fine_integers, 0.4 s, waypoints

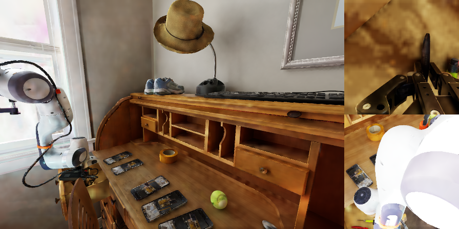R 496 227 22, 0 0 -100, -64 77 0, 13. Camera 232 -642 638, 78 60 -19, 61 -79 0
49609,22668,2238,10693,-29508,18,1323

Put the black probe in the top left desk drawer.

49465,22617,2448,10678,-29505,5,3264
